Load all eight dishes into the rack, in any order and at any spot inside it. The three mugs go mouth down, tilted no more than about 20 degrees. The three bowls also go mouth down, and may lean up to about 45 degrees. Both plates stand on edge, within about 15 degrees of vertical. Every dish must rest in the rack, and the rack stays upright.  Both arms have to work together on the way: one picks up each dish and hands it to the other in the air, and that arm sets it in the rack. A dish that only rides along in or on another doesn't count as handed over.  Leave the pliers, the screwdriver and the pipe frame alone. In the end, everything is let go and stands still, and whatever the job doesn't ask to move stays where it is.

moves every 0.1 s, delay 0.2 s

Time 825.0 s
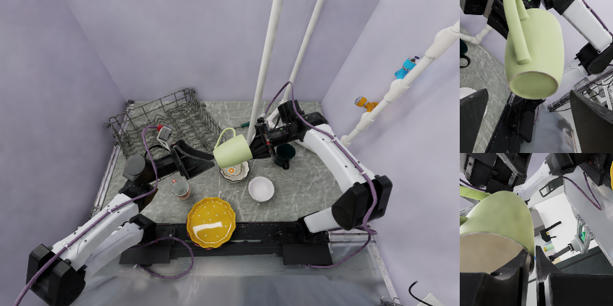C559 R515638331407532482535591478005 L490633326591479535509427433089

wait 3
L503499501
L506498502
L511496504
L515493506
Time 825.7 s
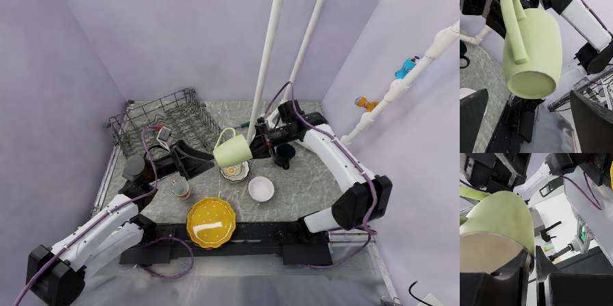C559 R515638331407532482535591478005 L491632325591478535508427432089

L517488508
L517481509503499498500
L516477509505499497500
L516476509505498497500
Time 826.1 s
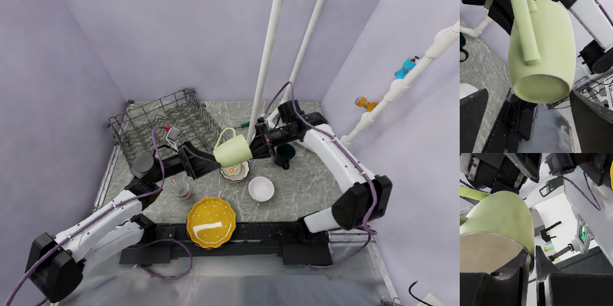C559 R515638331407532482535591478005 L496636326592482534509424436089

L516478509505498497500
L516479509505498497500
L512480508505498497500
L508482508504497497500
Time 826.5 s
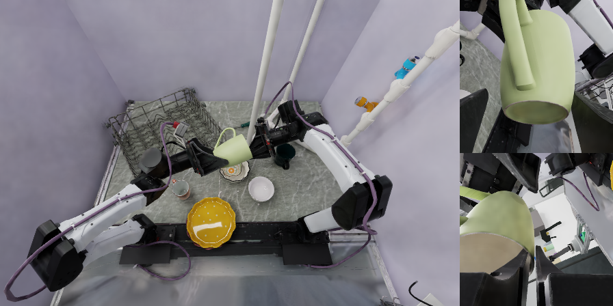C559 R515638331407532482535591478005 L501633328593482533509424435089

L504483506504497497500
L501484506504498497500
L500485505504498497500
L500485504504499497500
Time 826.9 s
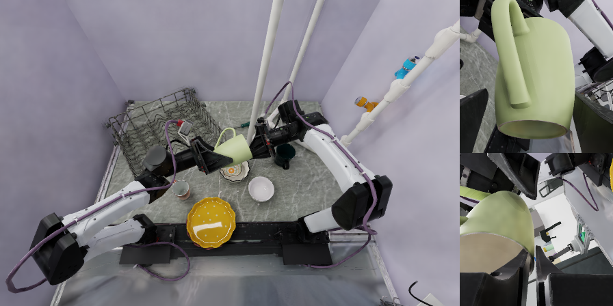C559 R515638331407532482536591478005 L504632329593482533509425435089

L500485504503498497500
L500485504503498497500
L500487503503499497500
L500490501503500498500
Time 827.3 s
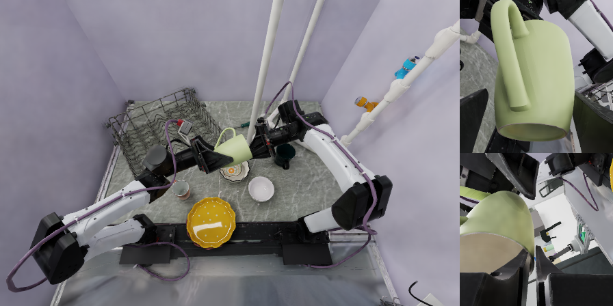C559 R515638331407532482536591478005 L504632329592482534509425435089

L500494500
L500497499
hold
hold
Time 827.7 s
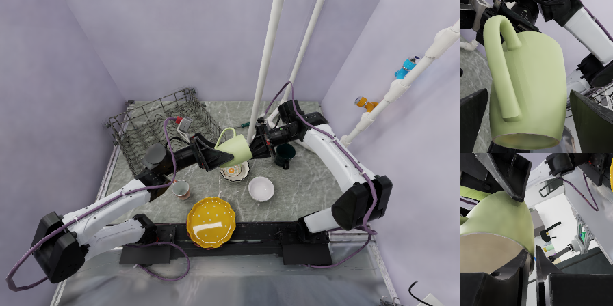C559 R515638331407532482536591478005 L504629330592479534508426433089

hold
hold
L500501499500500500460
L500501499500500500460
L500501500500500500460
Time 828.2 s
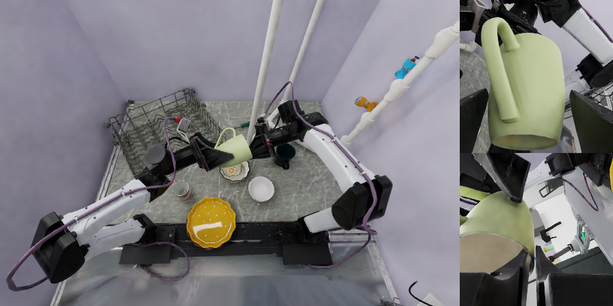C559 R515638331407532482536591478005 L504628330591478534508427433084

L499500500500500500460
L499500500500500500460
L500500499500500500460
hold
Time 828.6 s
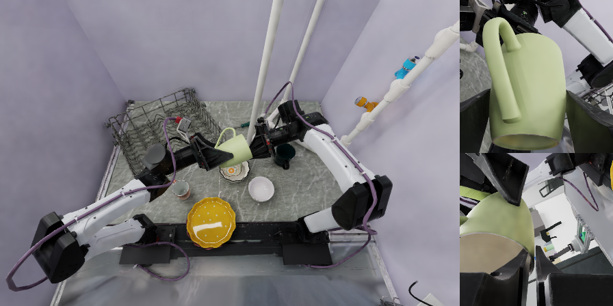C559 R515638331407532482535591478005 L504629330591479534508427433078

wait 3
R500501500500500500524
R500501500500500500524
R500501500500500500521
R500504501 L499497499
R500506501 L499495499
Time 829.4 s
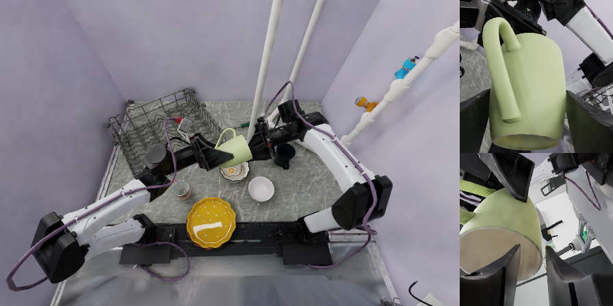C559 R514637331406530481534591478028 L504630330592481535510426434078

R500506501 L499495499
R501505502 L499495499
R506504503 L499495499
R511503504 L499495499
R521500506501501496500 L499496499
R528498509502500495500 L499497499
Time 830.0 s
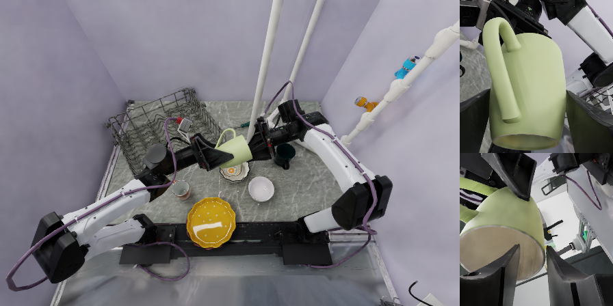C559 R515637331406530481534591478028 L504630330592480535509426433078

R529502509504499489500 L497501504497499500490
R528508506506497483500 L495505508494497502490
R524515504507496478500 L486515522484491505490
R523519504508495475500 L478524535475485509490
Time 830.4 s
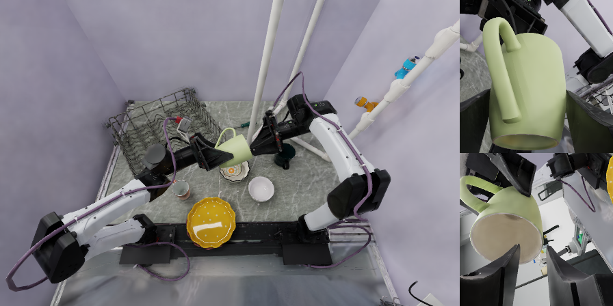C559 R522634336408536486538591482028 L504629330592479534508427432078

R523526507508497472500 L467533545466479511490
R524531511509498471500 L461536547461476512490
R525536514509499470500 L454536540459474510490
R527539517510499470500 L450535533458473509490
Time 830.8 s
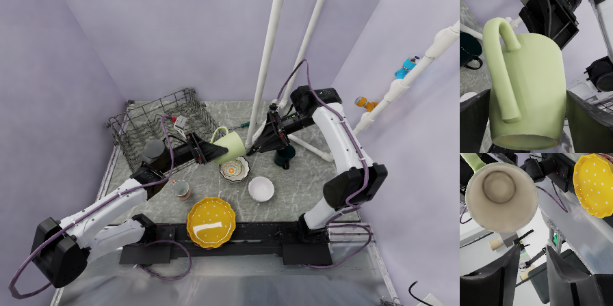C559 R526637339416552488554584492028 L498636339587493548522417449078

R528542521511500470500 L445536522458472508490
R529544524512500470500 L443537514458472507490
R531544528513501470500 L442538508457471506490
R531545530514501471500 L443538503457471506490
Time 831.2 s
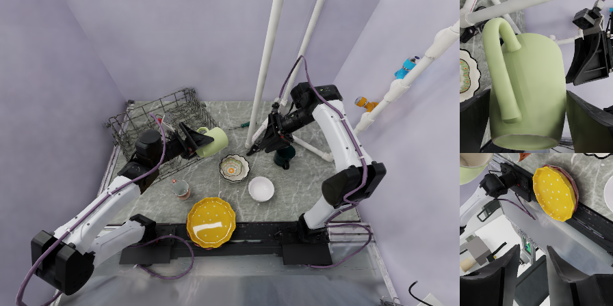C559 R532645343431572494572569499028 L483647350570522568538408490078

R531548531513501471500 L446536506456471506490
R531550531512501471500 L448536510456471506490
R531550532512502472500 L450539517455471506490
R531549533513502473500 L450543518454470507490
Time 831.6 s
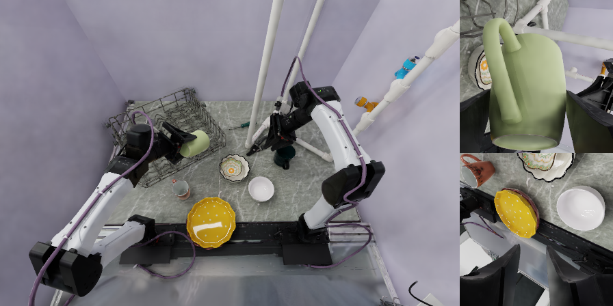C559 R541656351452588507588548504028 L464656356545554571539417539078

R532551533513503474500 L449543515454471507490
R532551533513503474500 L448542511455471507490
R531549531514503475500 L445541504455471507490
R531545530514503476500 L444541497454472507490
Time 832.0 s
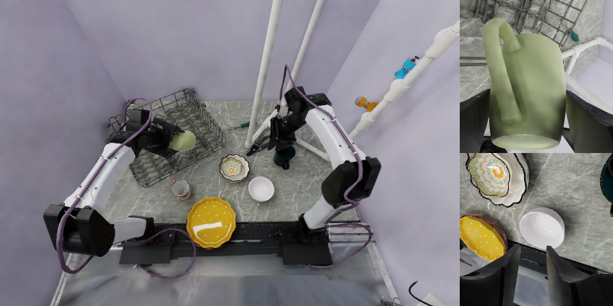C559 R547668357469594515595530505028 L451667365524578557530438573078

R529539527513503478500 L446540487454474507490
R527532524513503480500 L448538479455475506490
R522523520511502483500 L460529471461480505490
R518518515509501486500 L470521467466484503490
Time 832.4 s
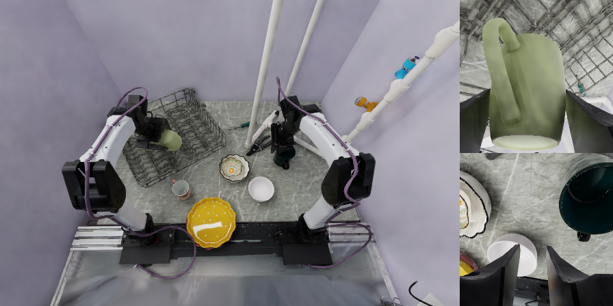C559 R554682364488596525599511503028 L432680374505596527507472596078

R513510511507500489500 L485509466474491501490
R510506507505500491500 L494502467480495500490
R508504504503500493500 L498499468484497499490
R508504501502499494500 L500499470485497499490
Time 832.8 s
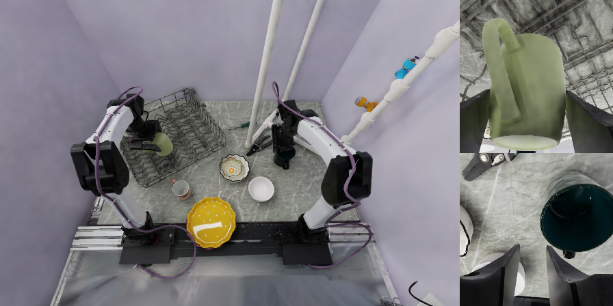C559 R557686367495595531600504502028 L425686373500599511497489599078

R507504500501499494500 L500499471486498499490
R508504499501499494500 L500499472486498499490
R507503499501500495500 L500499473487498499490
R504502499501500496500 L500500475488499499490
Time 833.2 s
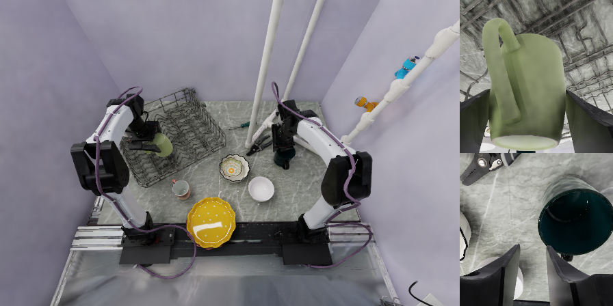C559 R558686368497595532600502502028 L425686372500600509496491599078

R502500500 L500502477489499499490
R501498501 L501503480490500499490
R500498501 L502502484492500499490
R500498500 L502501489494500499490
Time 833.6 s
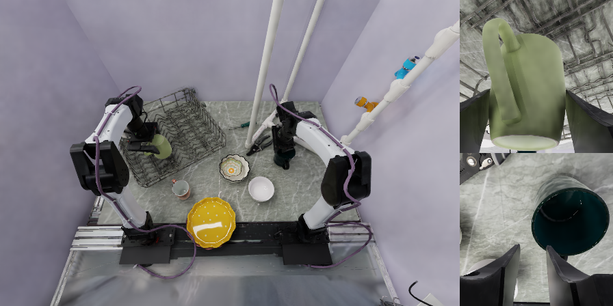C559 R559687368501595532600498503028 L425685369500600504494496600078

R500498500 L502500493497500500490
L501499496
hold
hold
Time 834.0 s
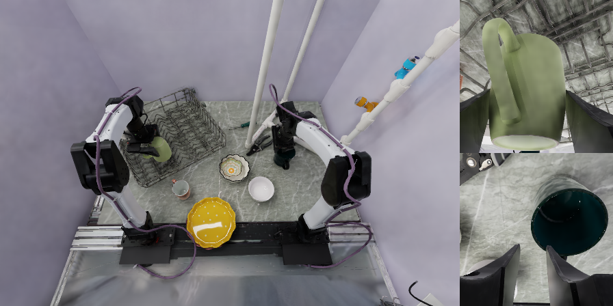C559 R559687368501594533600498503028 L425686366500600499494501600078

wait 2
R500504500 L500503500
R499508500499500501500 L500507500
R499516502 L499514499
R499522503498501502500 L498522497
R499526506 L498526496
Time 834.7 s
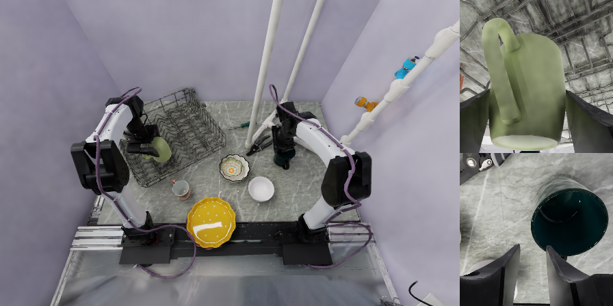C559 R559688367501594533600498503028 L425686366500600499494501600078

R498528508 L497525497
R498529509 L496521500
R498528508 L496518501
R499523507 L496514500
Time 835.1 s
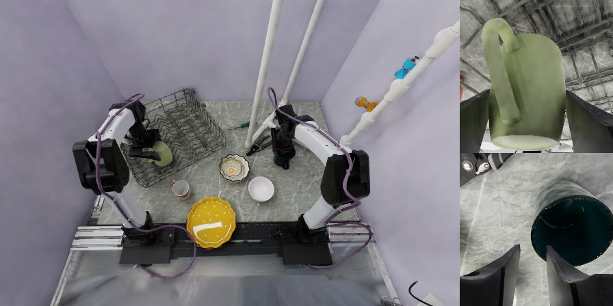C559 R559693369501594533600498503028 L425693365500600497494503600078

R499519506 L497511500
R499515504 L497508499
R500513502 L498507498
R500512500497500501500 L498506497
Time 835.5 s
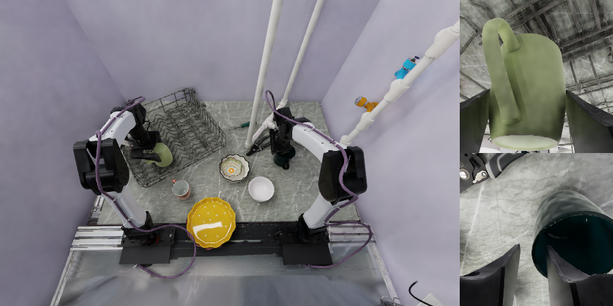C559 R558696370501594534600498503028 L424695365500600498493502600078

R500512499497500501500 L498506496
R500512499496500501500 L498506496
R501512499496500501500 L498504497
R501510499497500501500 L499502499
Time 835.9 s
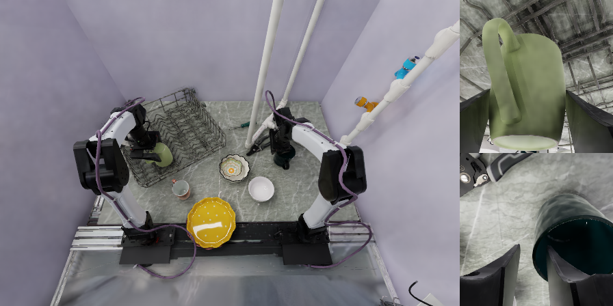C559 R558697371501594535600498503028 L424696365500600499493501600078

R501505500
R500501500
hold
hold
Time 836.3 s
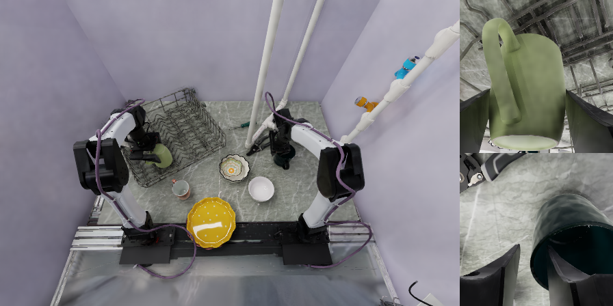C559 R558700371500595532600499503028 L424697365500600499494501600078

hold
hold
hold
R500499500500500500472 L500499499501500499514
R500499500500500500472 L500499499501500499512
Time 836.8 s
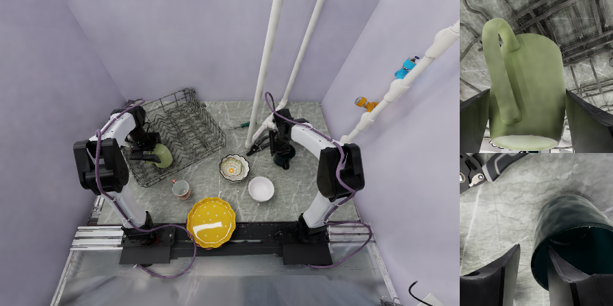C559 R558700370500595532600500503028 L424697365500600499494501600078

R500499500500500500483 L500499499501500499512
hold
hold
L501503499
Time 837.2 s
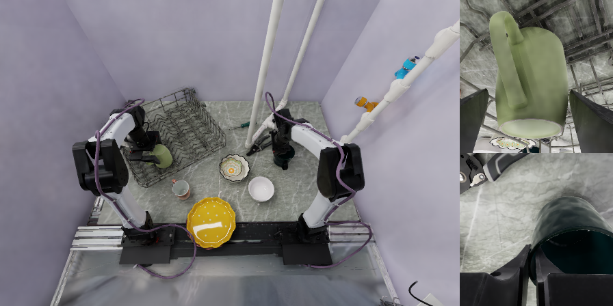C559 R558700371499595532600500503005 L423696365500600500494500600089

L501503500
R500494500 L501495500
R499489500 L500487500
R497478497501502503496 L502473501
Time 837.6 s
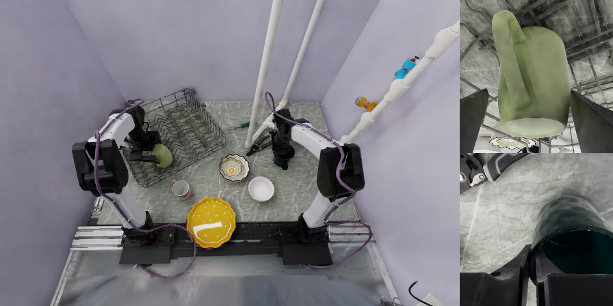C559 R558700370499595532600500503005 L423696365500600500494500600089

R495467494501503506496 L503459502502500499500
R491455490504505513496 L512453504507501497500
R487444488507508518496 L521455503512503494500
R482439484511510525496 L536460502519505490500
R478441478511511529496 L547464505526507486500
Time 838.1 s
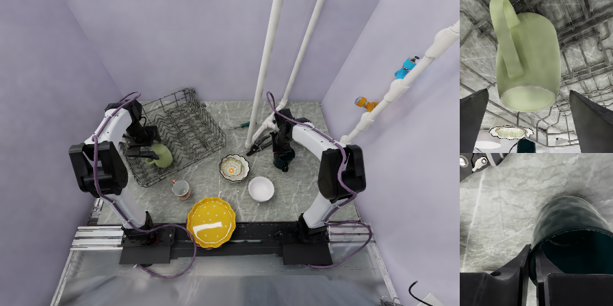C559 R557697367495596528600505502005 L424687366502600504494496600089

R473451472508510533496 L559470503530510482500
R468458472506509535496 L563471505533512479500
R462461479505508537496 L563468505535513477500
R457459487506507539496 L563465504537514476500
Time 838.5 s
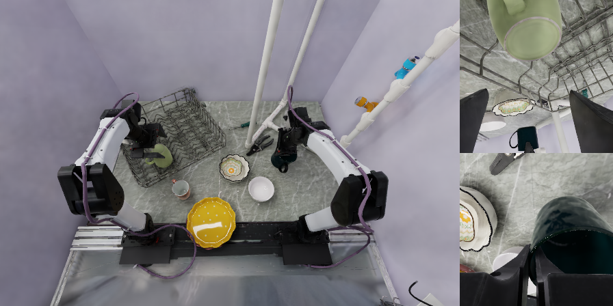C559 R554682360477589539596528493005 L436678363514596525500475597089

R451455497507505540496 L563463501537516476500
R448452504507503541496 L563461500537518475500
R447448505506500542496 L562462500535520475500
R446445503505497543496 L562463500534521476500
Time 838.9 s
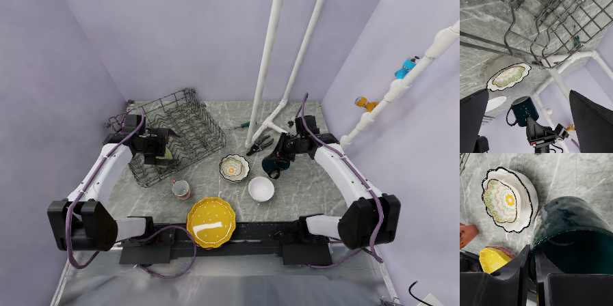C559 R543675352453577542580558484005 L454671358540577551505443582089

R447441496503493543496 L562463496533523476500
R447437490503490543496 L562462491533524476500
R451433481501486542496 L558460482532525475500
R455432475500484541496 L554457473532526475500
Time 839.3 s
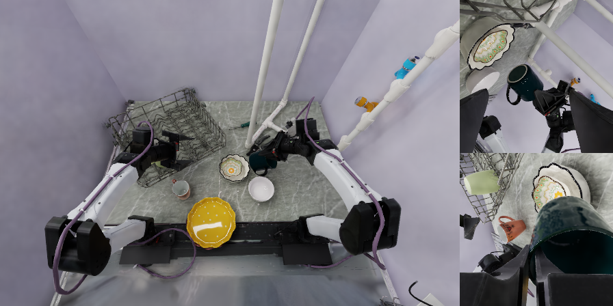C559 R532668353432560542557580481005 L471668354563553556507423564089

R462432467498480538496 L548456462532527475500
R467433462498478536496 L543455453532528476500
R475438458497476532496 L535457446530527477500
R481444457497476528496 L528459443528526478500
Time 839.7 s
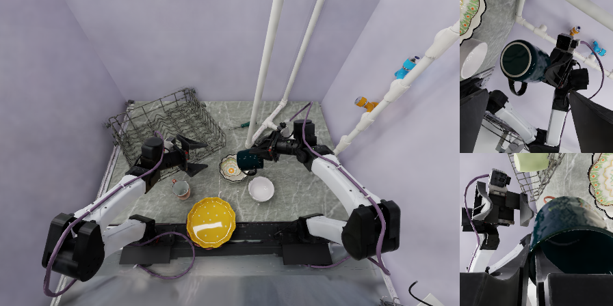C559 R522657348414538533532592479005 L485664344584527548503410544089

R487452461499479523496 L519464451523522482500
R491460467500481518496 L512468460519518485500
R494467474502485513496 L507473475514511489500
R496472480504488509496 L505479484510507492500
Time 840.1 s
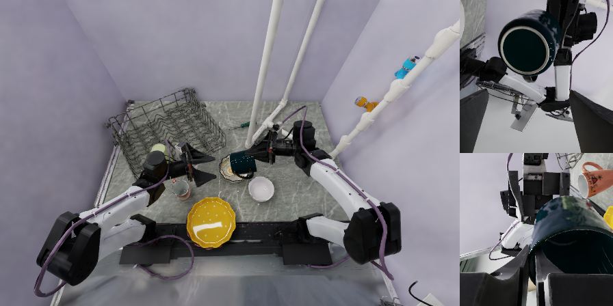C559 R518650341405523521518596476005 L491659331594508534498404528089

R497477484504491507496 L504484490507505495500
R498480486504492506496 L504488494505504496500
R497480487505493506496 L504490495503504497500
R498481487505493505496 L504491495503503497500
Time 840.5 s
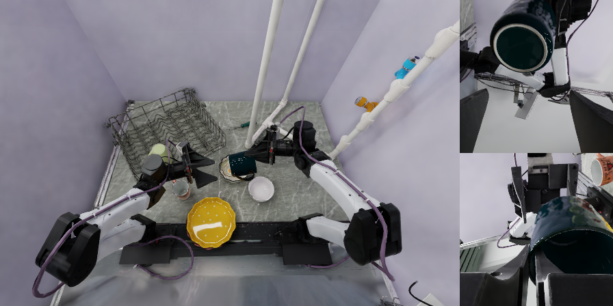C559 R518647339403518515514596476005 L492655327596500529494402521089

R498483488505494505496 L503493496502503497500
R499488491503495503496 L502495498
R499493496502498502496 L501497501
R500499500
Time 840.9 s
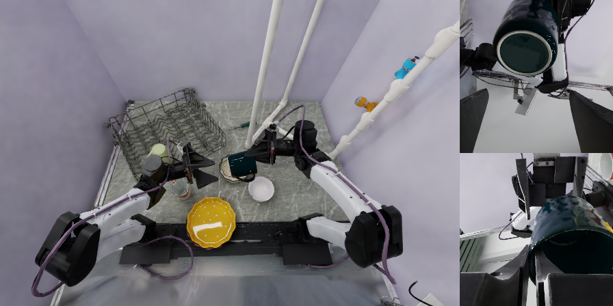C559 R517642335401513510510597480005 L492653325597497526492402519089

R500500503
R500502503
R500502503
R500502503
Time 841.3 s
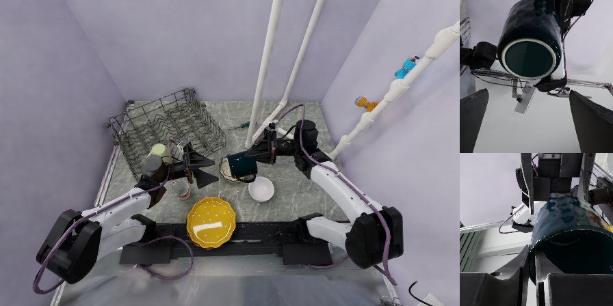C559 R517641335401512509510598481005 L493653325597496525491402519089

R500502503
R500502503
R500502503
R500502503
R500502503
R500502502 L505499503501500499500
R500502502 L510499505
R500502502 L518499508502501496500
L524495509504502494500
L521491510506501492500
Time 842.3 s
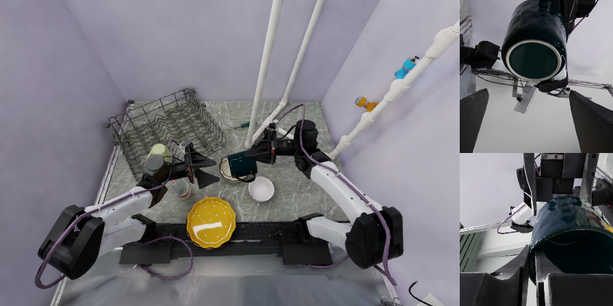C559 R517642335401512510510598481005 L495655326597498523493403521089

L516487509507499492500
L508483506508498493500
L503483504507498494500
L501486503505498495500
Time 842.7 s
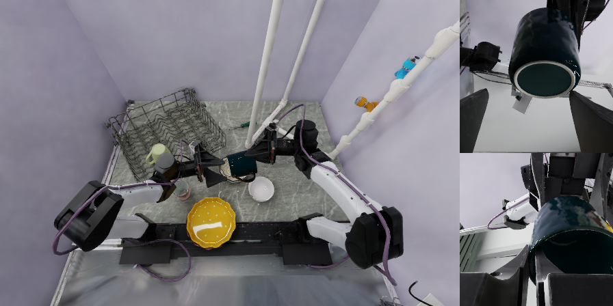C559 R517642335401512510510598481005 L501656328598494520490403521089

L500491503503498497500
L500493503502498498500
L500494502502498498500
L500494502
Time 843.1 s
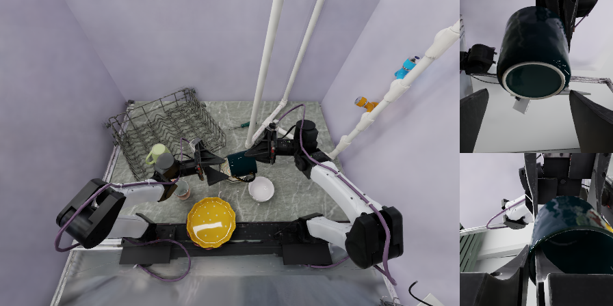C559 R517642335401512510510598481005 L501654328598491520488402518089

L500495501
L500497500
hold
hold
